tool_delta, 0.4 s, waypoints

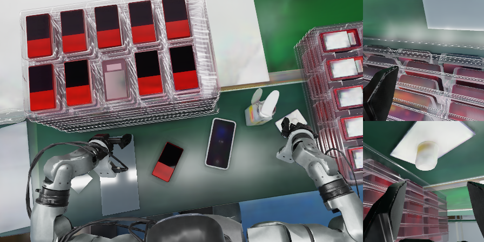R 342 801 132, 21 80 56, -93 -2 37, 55. L -190 785 91, 26 86 44, -96 29 1, 80. Camera 864, 0 99 17, 100 0 0

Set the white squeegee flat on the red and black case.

R512491545502502499499 L500500500500500500501
